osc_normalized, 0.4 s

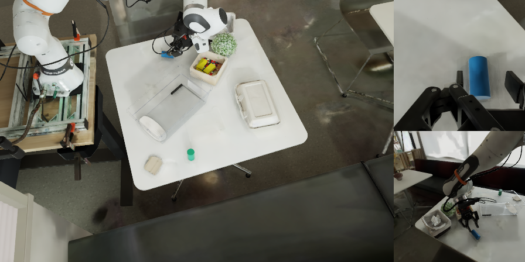R 474 129 55, -67 21 -71, 31 95 -1, 56. Camera 497 -901 1200, 4 45 -89, 99 -12 -2

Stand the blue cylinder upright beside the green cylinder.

[-0.003, 0.002, -0.094, 0.000, 0.000, 0.000, -0.28]
